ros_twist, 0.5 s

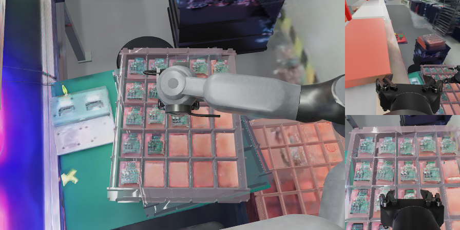R 556 -111 80, 33 -7 -94, -21 -98 0, 74. L 410 329 537, 77 -24 -59, -27 -96 4, 89. Camera 97 6 987, 43 -9 -90, -21 -98 0

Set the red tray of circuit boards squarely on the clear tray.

right_twist: {linear: {x: 0.003, y: -0.031, z: -0.012}, angular: {x: 0.01, y: 0.00, z: 0.46}}
right_gripper: {position: 0.032}
left_twist: {linear: {x: 0.000, y: 0.000, z: 0.000}, angular: {x: 0.00, y: 0.00, z: 0.00}}
left_gripper: {position: 0.089}
